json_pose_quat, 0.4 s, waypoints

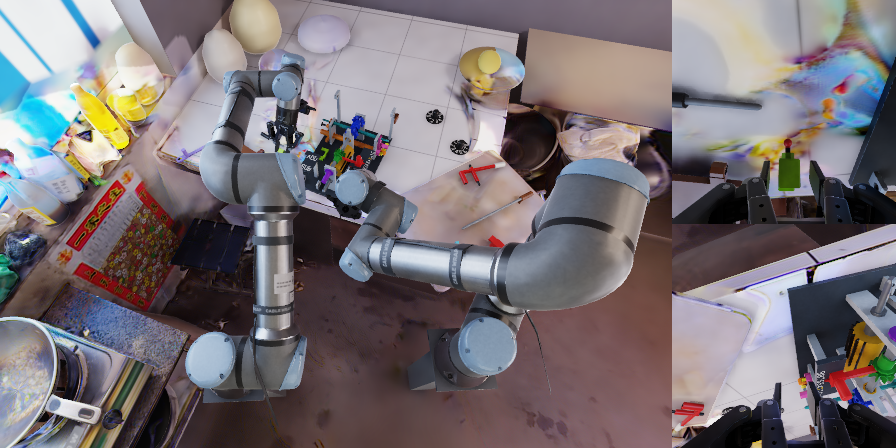R 502 -94 152, 58 -24 -78, 57 80 19, 29. L 723 195 44, -40 24 -88, -51 -86 0, 42. Camera -122 18 1068, 47 0 -89, -4 -100 -2
{"right": {"position": [0.502, -0.094, 0.152], "rotation": [0.334, 0.316, 0.888, -0.015], "gripper": 0.029}, "left": {"position": [0.723, 0.195, 0.044], "rotation": [0.063, -0.936, 0.255, 0.232], "gripper": 0.042}}

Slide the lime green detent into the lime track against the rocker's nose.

{"right": {"position": [0.502, -0.093, 0.152], "rotation": [0.335, 0.312, 0.889, -0.013]}, "left": {"position": [0.722, 0.197, 0.042], "rotation": [0.065, -0.937, 0.255, 0.230], "gripper": 0.002}}
